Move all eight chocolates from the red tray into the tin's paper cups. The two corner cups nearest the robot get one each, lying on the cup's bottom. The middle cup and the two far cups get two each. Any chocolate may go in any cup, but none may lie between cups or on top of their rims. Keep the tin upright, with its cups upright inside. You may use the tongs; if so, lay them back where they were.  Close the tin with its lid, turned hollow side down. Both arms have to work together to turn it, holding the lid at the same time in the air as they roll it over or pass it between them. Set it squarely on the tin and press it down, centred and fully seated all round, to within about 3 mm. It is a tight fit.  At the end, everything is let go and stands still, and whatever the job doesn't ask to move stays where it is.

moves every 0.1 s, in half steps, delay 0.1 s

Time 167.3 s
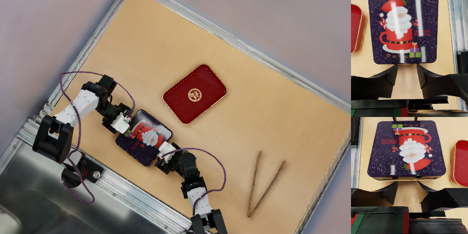C582 R489864267431549553562501579059 L454857294559566453439499421059

R495488508 L508496498
R495490508 L503496498
R495490508 L502496496
R495490508 L502496496
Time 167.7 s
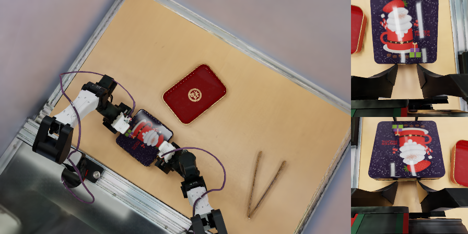C582 R489863268431550553562501579059 L455857294560566454438501421059

R495490508 L502496496
R497490507 L502498496
R497490507 L502498496
R497490507 L502498496
R497490507 L502498496
R497490507 L502498496
R497490507 L502498496
R506490499 L493498504497500499466
R515492491 L484498512497500499466
R527484479 L481474514499500498475
R539478464 L480452524
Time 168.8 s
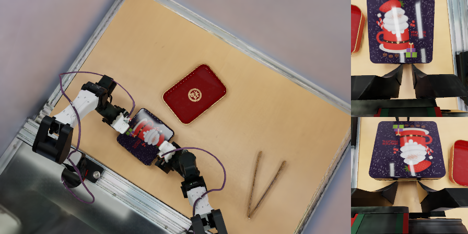C582 R489863268432549554563500578059 L454856293559565453439499421027

R556474449 L493434516503490505500
R568484432494496499500 L501428506505480516500
R577508415483498496500 L511450495510468527500
R577530401474496492500 L519472493510458536500
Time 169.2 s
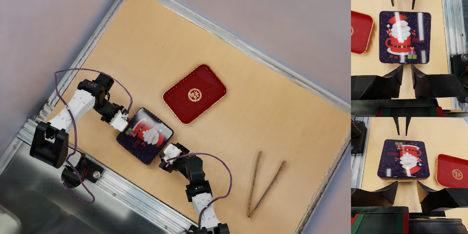C582 R493850269430538560562492578059 L456847293563563455442499418026

R573542394467496492500 L522500501510450543500
R571546390465496493500 L518522510509442549500
R552560402464496494500 L518530522513436551500
R533572412462496495500 L521528530517434551500
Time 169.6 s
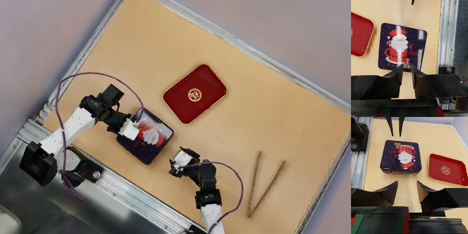C582 R503843265431537562563489577059 L462841284560570461454491412026

R515584422462494495500 L524522535523432549500
R514586428462496495500 L526518538527430547500
R515580432465498496500 L529514543530428545500
R514578435466498498500 L535506549532428541500
